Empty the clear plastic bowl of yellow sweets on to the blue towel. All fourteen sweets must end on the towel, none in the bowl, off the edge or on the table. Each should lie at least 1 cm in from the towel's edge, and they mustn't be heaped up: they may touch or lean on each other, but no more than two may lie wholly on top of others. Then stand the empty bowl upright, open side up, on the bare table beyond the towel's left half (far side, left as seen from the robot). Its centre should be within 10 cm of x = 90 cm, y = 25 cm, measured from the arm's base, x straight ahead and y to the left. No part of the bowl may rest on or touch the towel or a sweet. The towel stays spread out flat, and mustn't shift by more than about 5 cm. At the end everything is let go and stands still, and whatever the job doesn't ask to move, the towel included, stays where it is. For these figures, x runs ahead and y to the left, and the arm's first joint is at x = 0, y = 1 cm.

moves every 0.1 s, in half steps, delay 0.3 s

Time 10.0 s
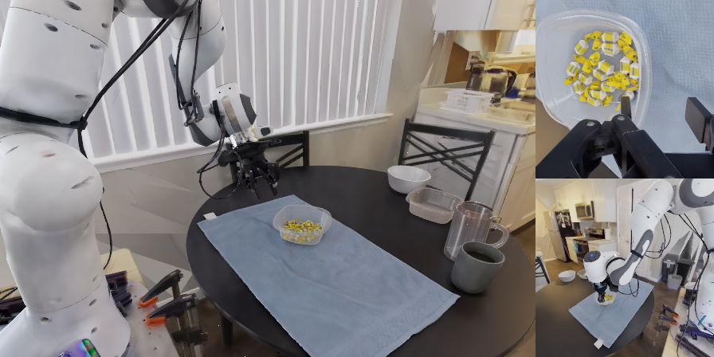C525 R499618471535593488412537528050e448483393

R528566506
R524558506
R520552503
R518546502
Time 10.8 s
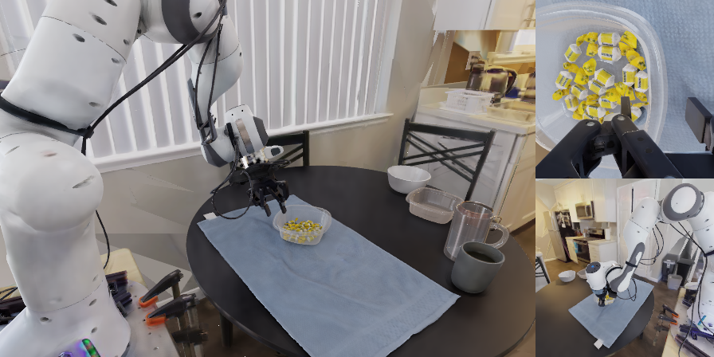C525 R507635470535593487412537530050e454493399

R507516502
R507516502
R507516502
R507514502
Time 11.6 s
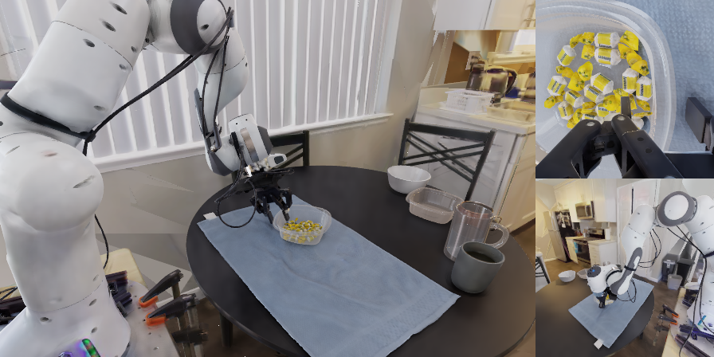C525 R509640470535593487412537530050e456496402

R500500500500500500460
R500500500500500500461
R500500500500500500470
R500500500500500500479
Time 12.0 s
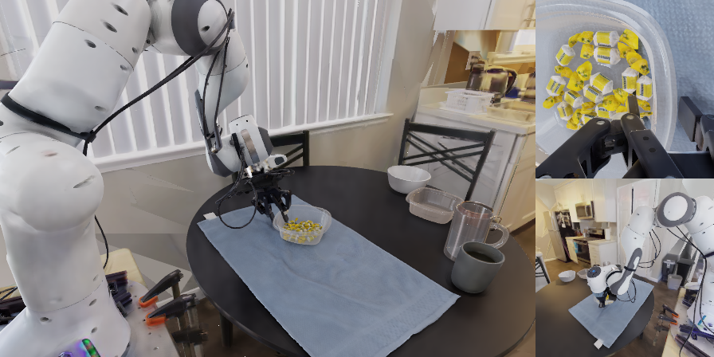C525 R509640470535593487413537531030e456497402

R500500500500500500483
R500500500500500500483
R500500500500500500483
hold
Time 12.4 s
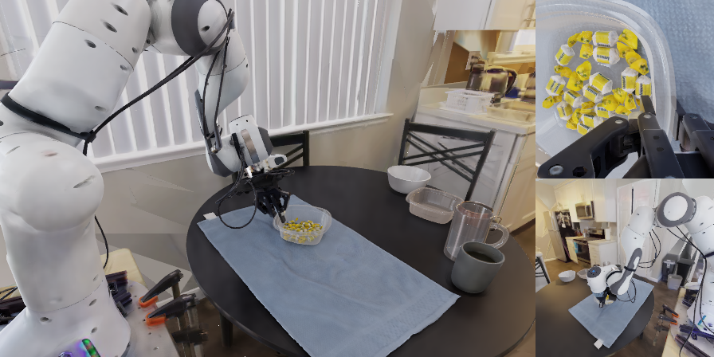C525 R509640470535593487413537531017e456495400

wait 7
R498454501502502506490
R496408501504502511490
R489374504508508527490
R481352501514514540490
R473362496515518548490
R463384493518520551490
R449410496521520552490
R441428502521520554490
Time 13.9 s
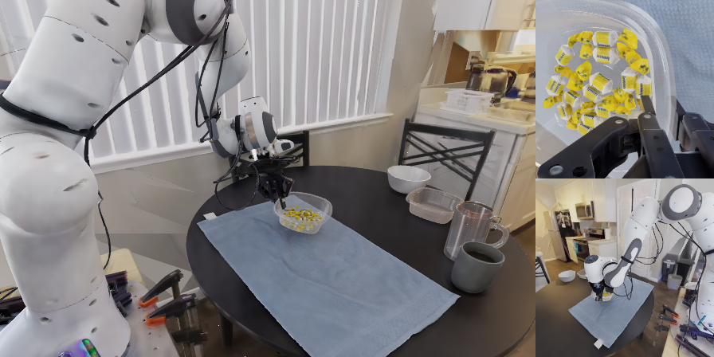C525 R509624475520598493411521540017e457490394

R436438508523520553490
R438438512525522552490
R441438515529522551490
R441438515530522548490
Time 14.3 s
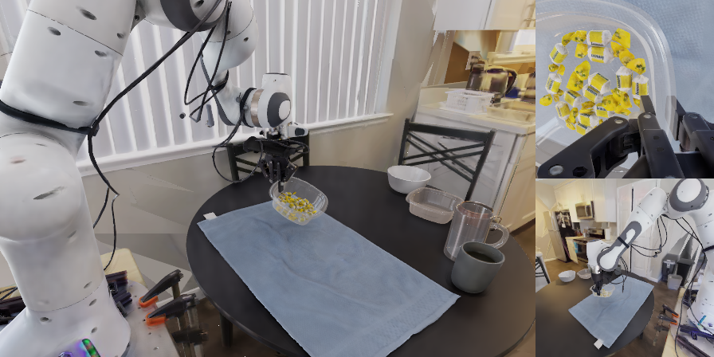C525 R504613477496600505415494553017e460485385

R441440515534520547490
R439444513535520546490
R439448513537520544490
R442452516540522540490
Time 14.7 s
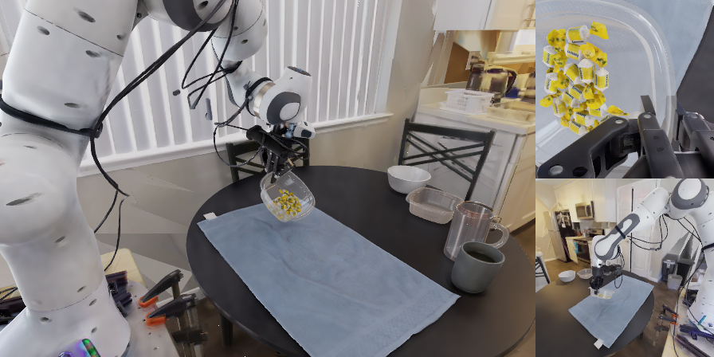C525 R498605483472592526431462561017e464484378

R443454520541522540490
R446458521544522536490
R452460521546520535490
R458462519548518535490
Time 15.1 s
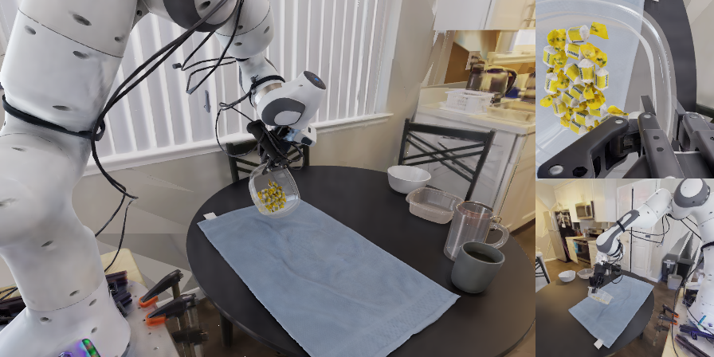C525 R492600486459580544447440560017e466484372

R465466514551512536490
R473468513553506537490
R505472474552502533490
R532470440550500534490
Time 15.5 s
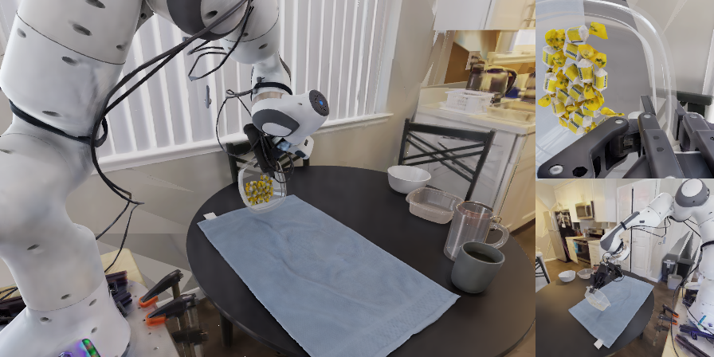C525 R487595489451558566467418547017e473487364

R567466398543500528490
R590462370537500524490
R602464355533500517490
R604468349529498512490
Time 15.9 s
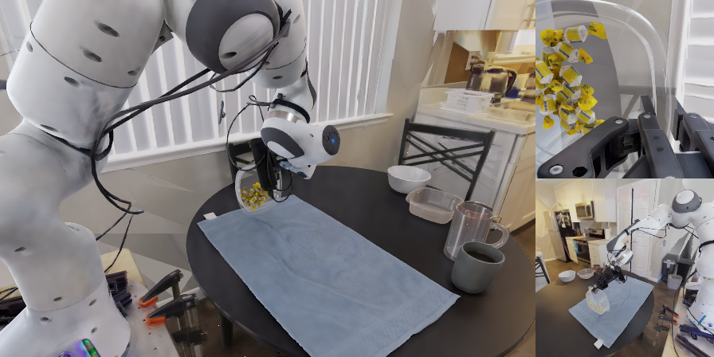C525 R491595482446539574479408533017e480493354

R600470351526496511490
R599472353526494511490
R600474355526494511490
R602476355526496511490
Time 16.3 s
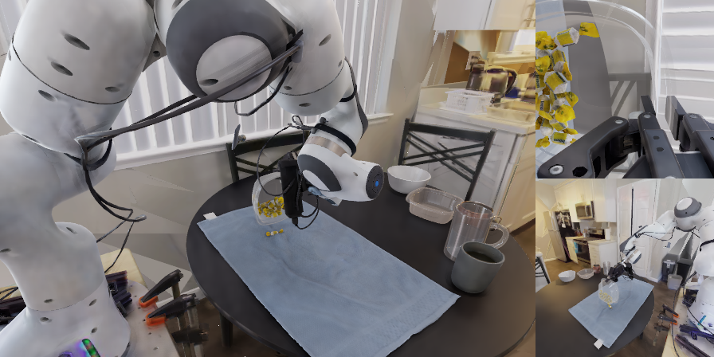C525 R510594454445525580488403522017e484498338

R605478353527496513490
R607478352529496512490
R608480359529496512490
R607482363529496514490
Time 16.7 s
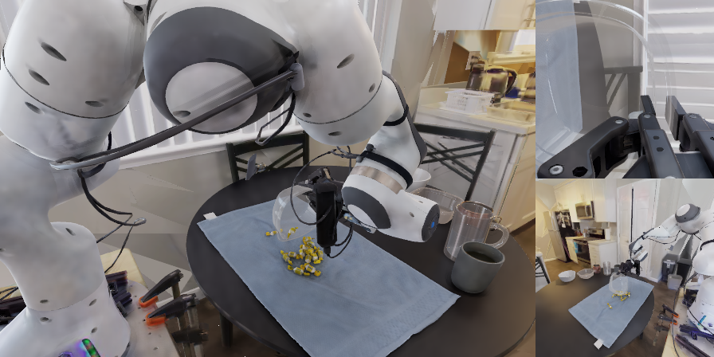C525 R526594430444515581494401514017e487505329

R593484386530494516490
R580486404531494518490
R559488436527494515490
R541488458524496512490
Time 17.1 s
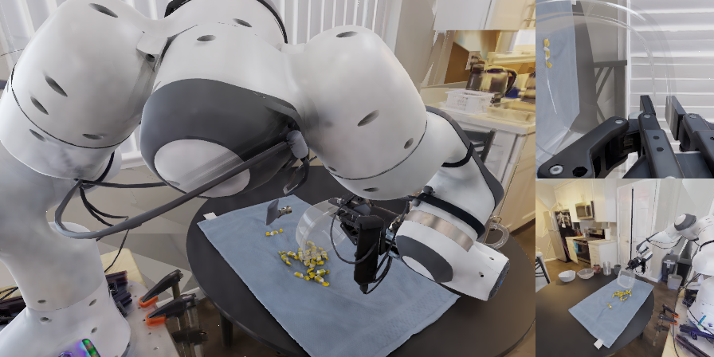C525 R539594411444505582499400505017e490516323

R526482479520496507490
R515476490514496503490
R509470496511494500490
R506464500508494499490
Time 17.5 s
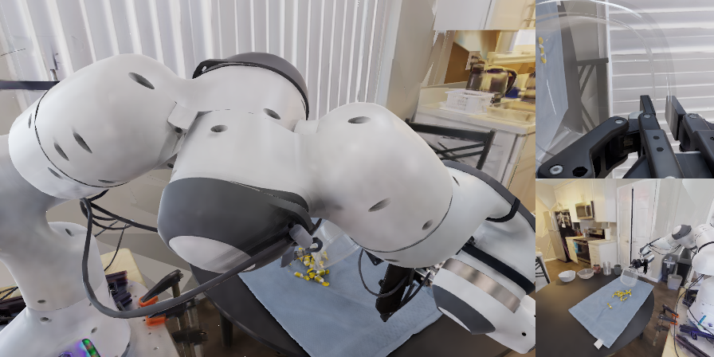C525 R546596403444493582506400496017e493529320

R504464499507494497490
R504464499507496497490
R504470499506498498490
R501480497
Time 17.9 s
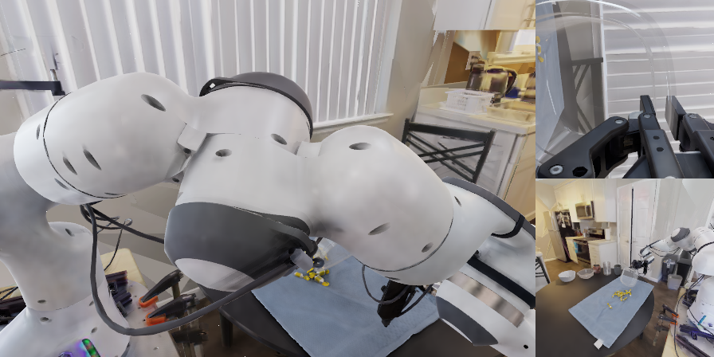C525 R547596403443491582507400494017e494533320

R499488498
R499494498
R499496498
hold
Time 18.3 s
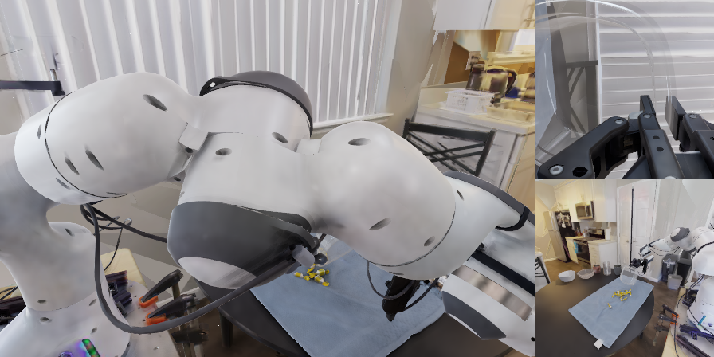C525 R547593403442490581506401492017e494532321

hold
hold
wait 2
R497498503
R497498503
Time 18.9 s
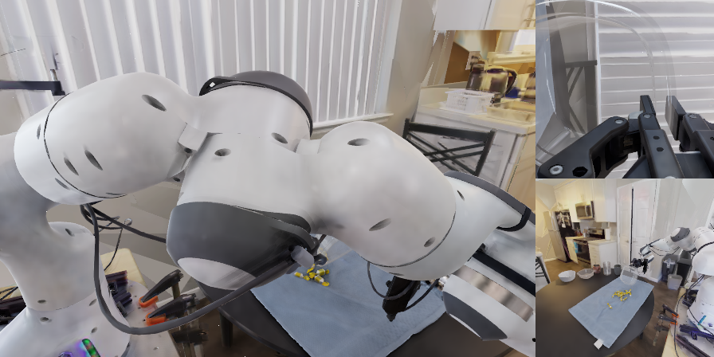C525 R547593402442490581506401492017e494532320

hold
hold
hold
hold
hold
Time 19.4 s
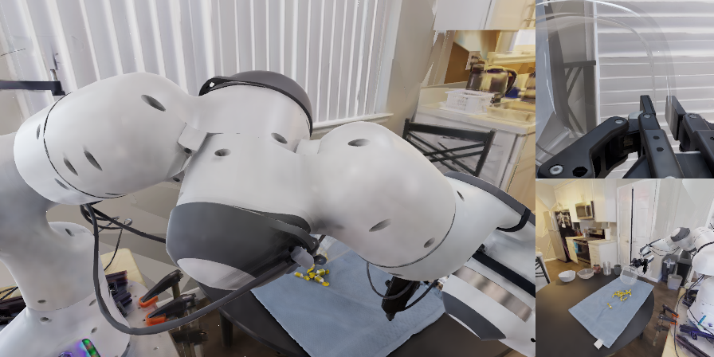C525 R547593402442489581507401491017e494532320

hold
hold
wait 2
R501504502
R503504501
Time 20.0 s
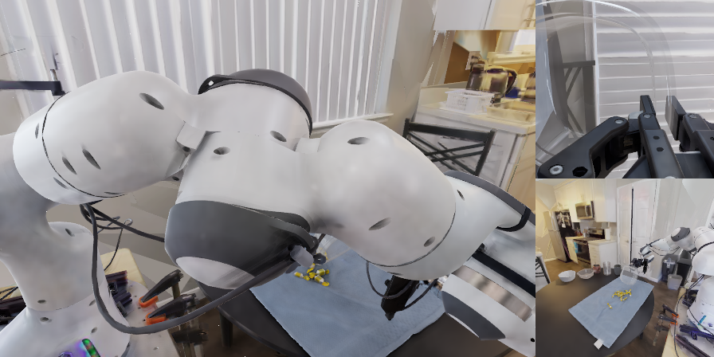C525 R547592402442489581507401491017e494532320

R501498508486496491490
R501492513473492481490
R500488526463484472490
R494488535456476466490
R493494548456468464490
R492502557456464464490
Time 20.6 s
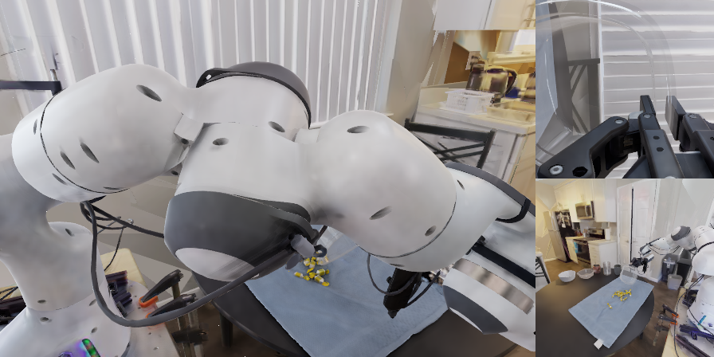C525 R548591404441497581502400497017e494528322

R496514566457462463490
R504522569462462463490
R510526575464464463490
R516528578466464462490
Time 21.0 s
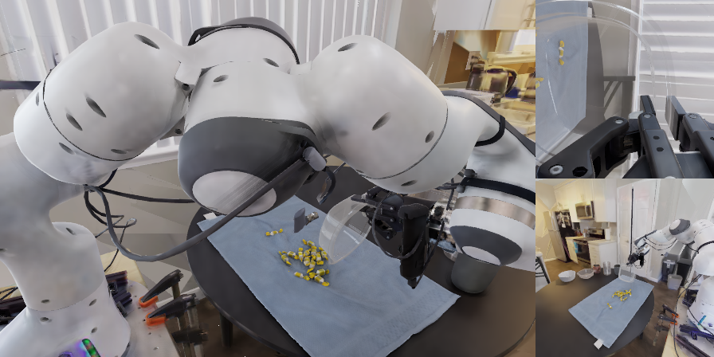C525 R546588412431523569483403515017e494519332

R517526554474474472490
R519526555476474471490
R522530556477474468490
R524528540481480473490
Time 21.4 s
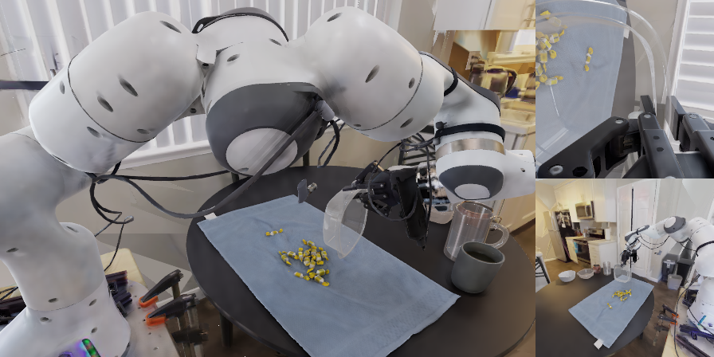C525 R545590426426544552464410524017e494516345

R523530553482476471490
R524534561480474467490
R524532551483478472490
R524536561485476467490
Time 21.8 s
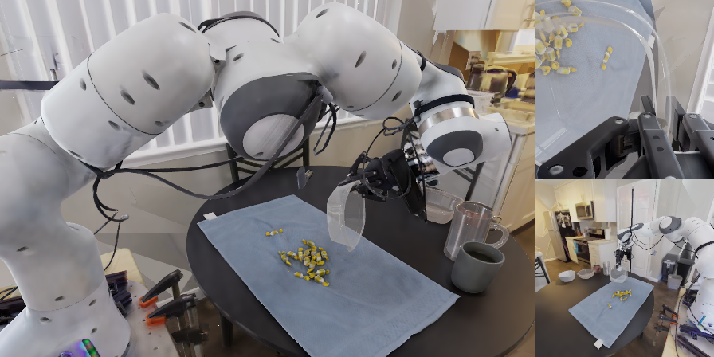C525 R545592434428557539450418526017e494516356

R527542569484474465490
R528540554489478472490
R527542563490474470490
R529546568491472465490
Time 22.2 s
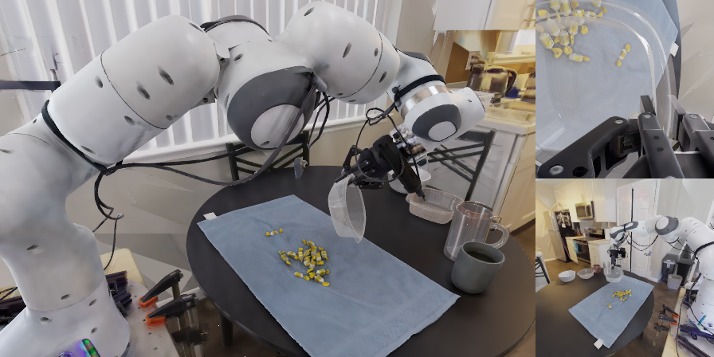C525 R545594445434571525433430525017e492517367

R530544555493476471490
R529544564491474467490
R530544570492472464490
R530540555494478468490
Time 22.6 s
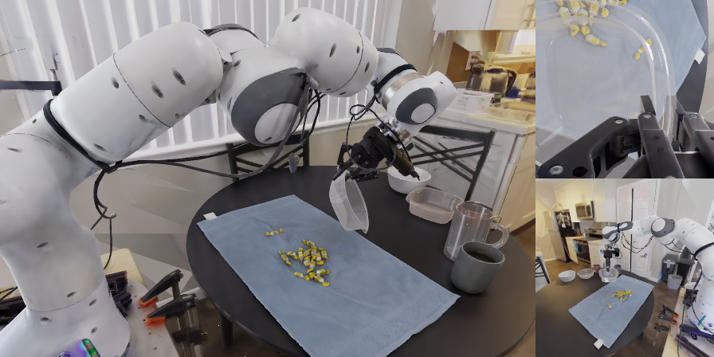C525 R546596454442580515423440520017e490519376

R528542564495476465490
R530544570496472463490
R530540555496476469490e480550559
R527544563496474467490
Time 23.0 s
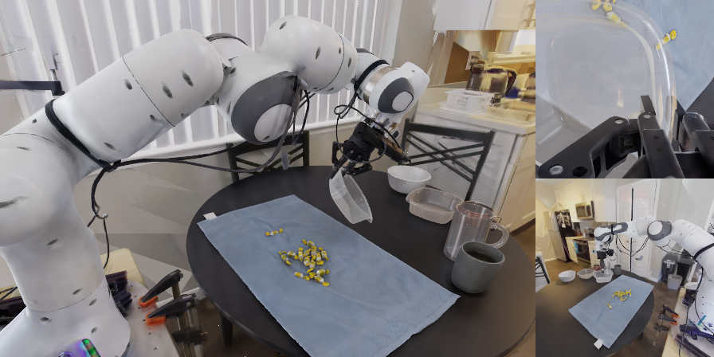C525 R547599464453588507413453512017e487522385

R530548570497472465490
R529544557498476468490
R528546564499474466490e476540548
R528548571501472463490
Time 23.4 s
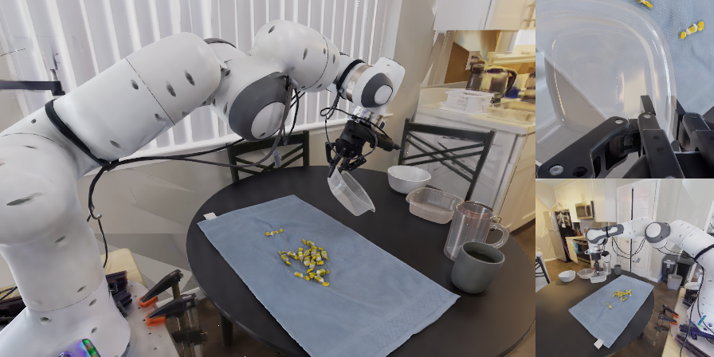C525 R548603475468595501405468500017e483524392

R526544556500476468490
R522548562501474465490
R523552568502470463490
R521546552501474470490
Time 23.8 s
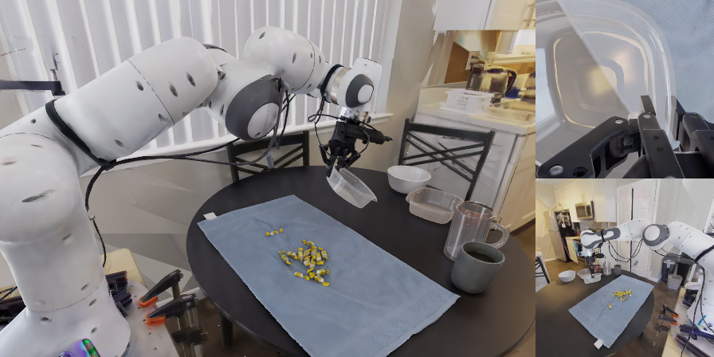C525 R549607486484599500402484489017e480525398

R517554554502472467490
R519560559504470462490
R520572561507466457490
R515582559508462454490
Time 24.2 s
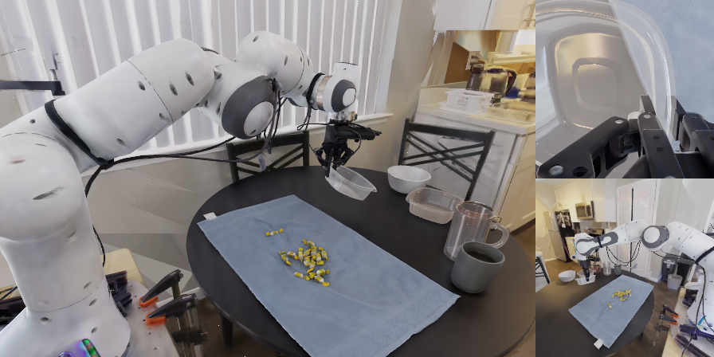C525 R550611495497600502402497478017e477526401

R510590552508460456490
R508590542510460460490
R508570525507470469490
R507566517505476479490
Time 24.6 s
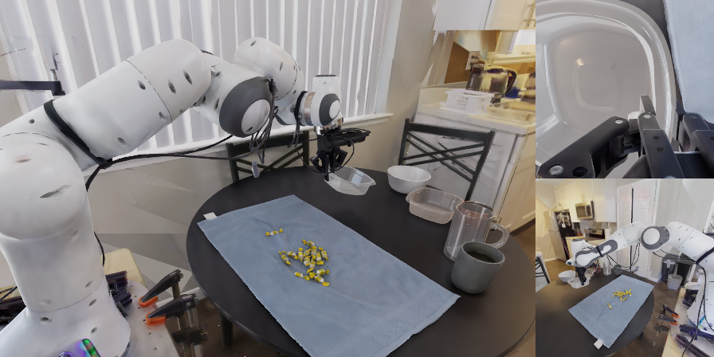C525 R552622507519597511410522462017e476527403

R508560514502480484490
R507558517501482487490
R507556519499484487490
R505554517500486489490
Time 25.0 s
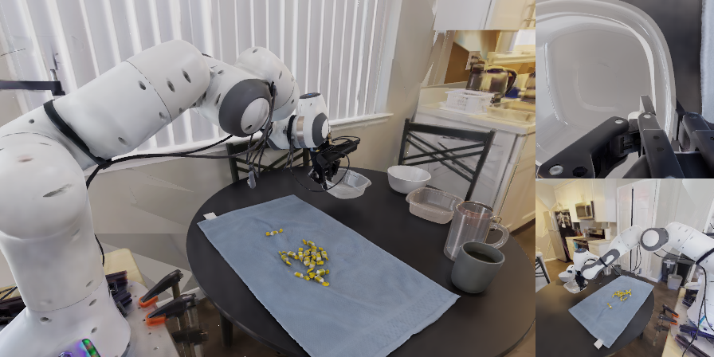C525 R553630509527595518417532454017e476528404

R507548519500488489490
R509540518500488489490
R511534517499490492490
R511532517499492492490
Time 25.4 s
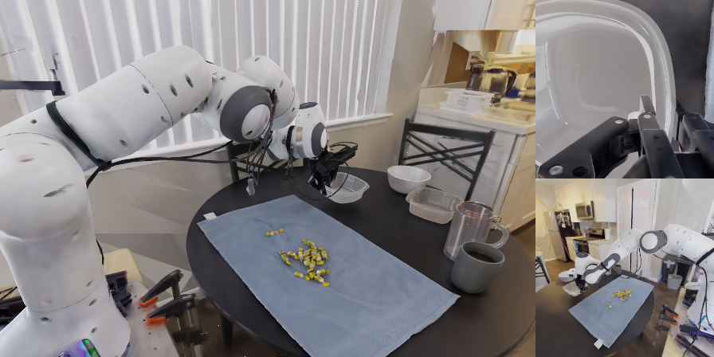C525 R552636510528594520420534451017e476531404

R513534516499494492490
R513536516499494492490
R512532515499494492490
R512528515499494492490
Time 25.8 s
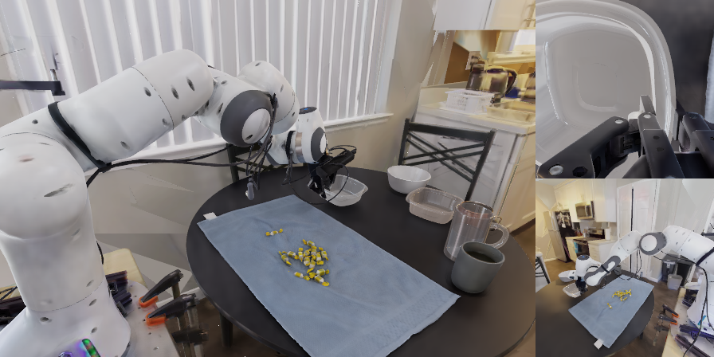C525 R552638510528594520421535450017e476533404

R512522515499494492490
R512518515499494492490
R512516515499494492490
R511518513499494492490
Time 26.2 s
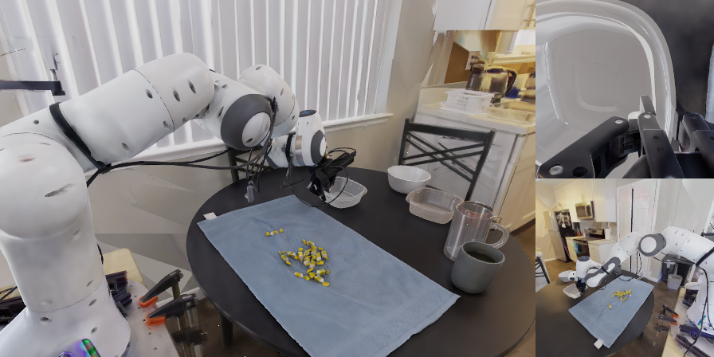C525 R552639510528594521421535450017e476534405

R511516513500496494490
R509512512
R507508506
R505506502
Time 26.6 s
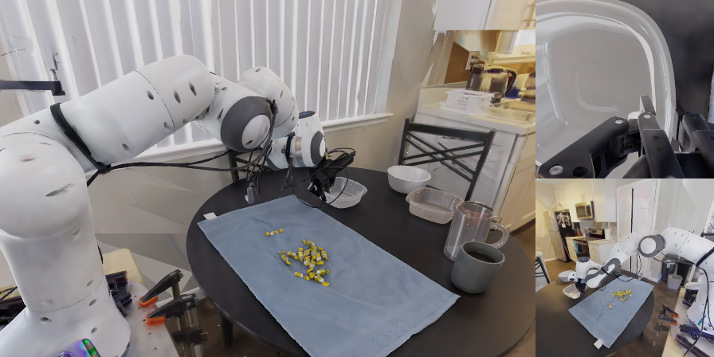C525 R553641511530593521423537448017e476536405

R503502497
R500502496
R500502494
R498502494
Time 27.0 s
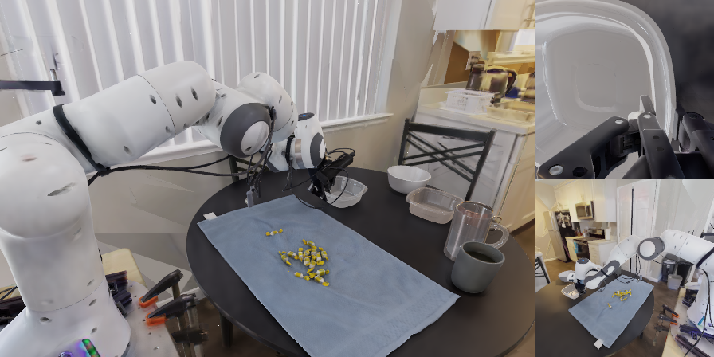C525 R553641513531593522424538448017e475538406

R498502494
R498502494
R498502494
R498502494
R498502494
R498502494498502501532
R498502494498502501532
R498502494498502501532
R501494502502500499524
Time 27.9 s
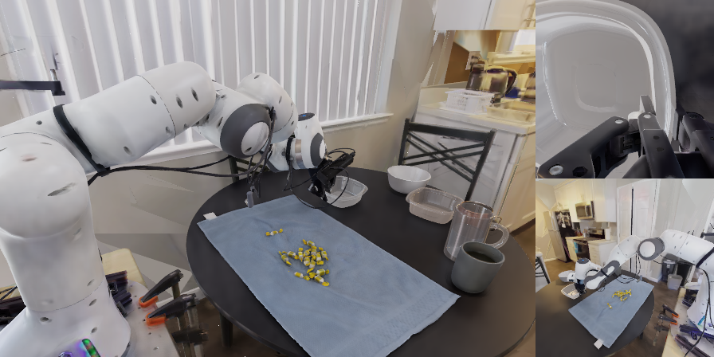C525 R554641513531593522424538448017e475539406

R503484507504500499515
R504478509504500499507
R504478509
R503482507
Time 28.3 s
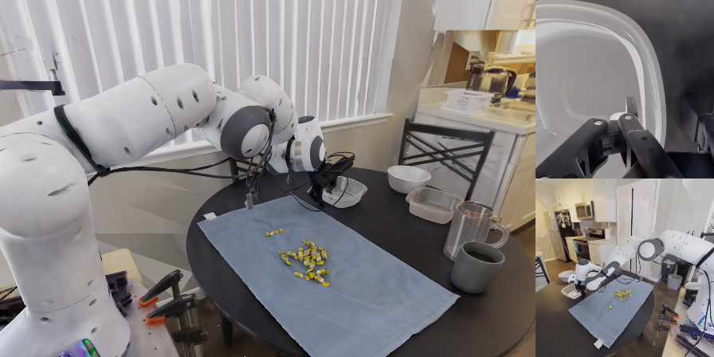C525 R553644511530593519423536447049e476539406

R500488506
R498494505
R496500501
R494504500
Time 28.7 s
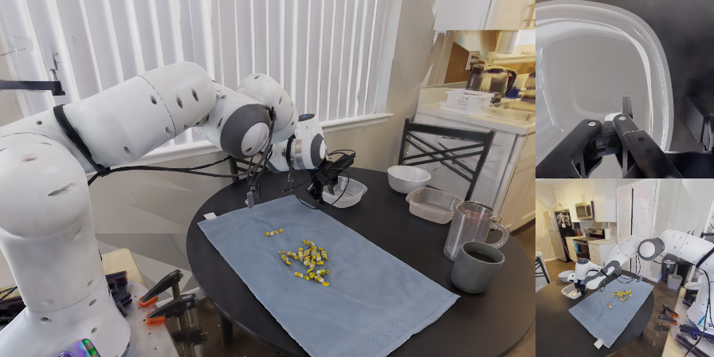C525 R554641512531593520423537448049e475539406

R496504500
R481460490
R466416479
R449380462
R436356441
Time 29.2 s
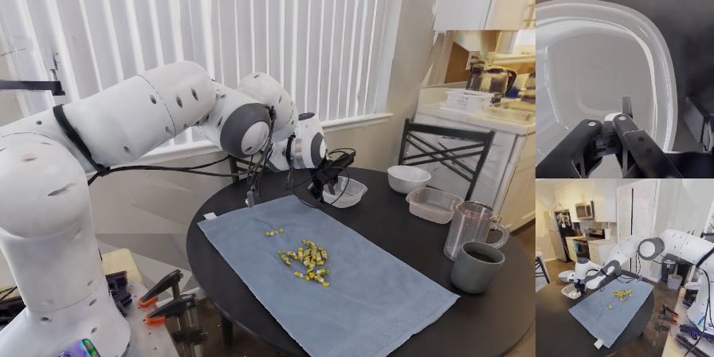C525 R554641512531593521423538448049e475535405

R422358417
R434402421494500502500
R427414408494500502500
R445452427
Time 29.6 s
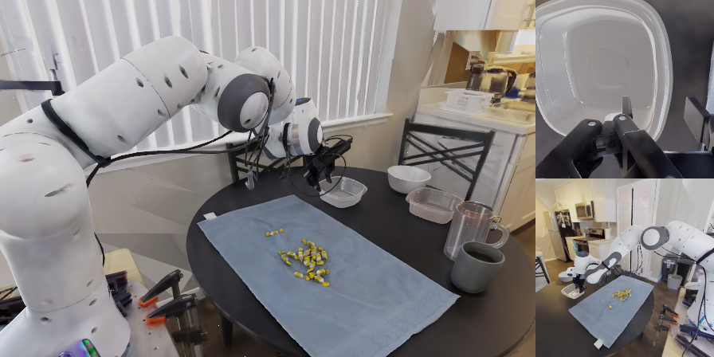C525 R548623511532592523423539449049e474521402

R462474446
R478488466
R488496481
R496498489
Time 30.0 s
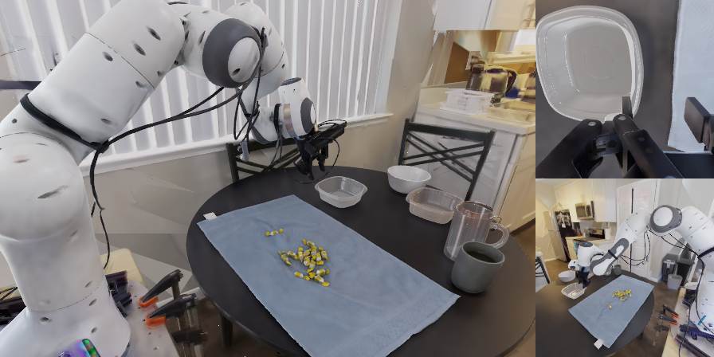C525 R540613502531593521423538448049e471504396

R499498492
R502496495
R503494497
R502496499
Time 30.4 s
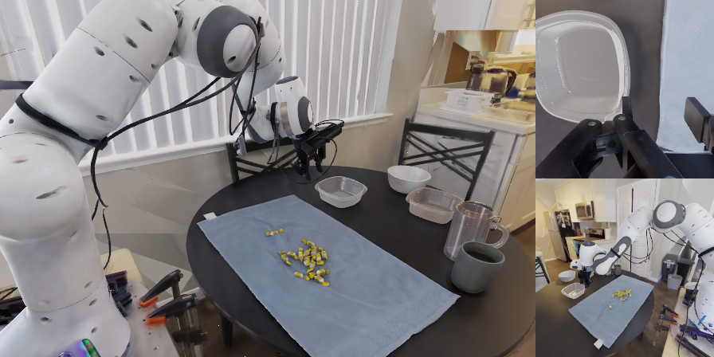C525 R539613500530593521423537448049e470501394

hold
hold
hold
hold
